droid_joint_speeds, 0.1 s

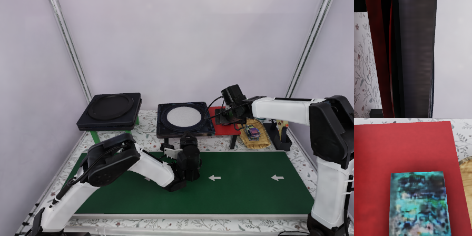R joints 28 110 83 -22 18 20, 474 -209 151, 71 1 -70, 2 -100 0, 79. L joints -65 138 81 59 -70 -88, 364 -20 136, 100 7 1, -1 -2 100, 41. Camera -200 -4 667, 80 3 -60, 2 -100 -2

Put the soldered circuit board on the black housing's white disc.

[-0.02, 0.05, -0.05, 0.14, -0.02, -0.03, 0.10, 0.00, 0.00, 0.00, 0.00, 0.00, 0.00, 0.52]
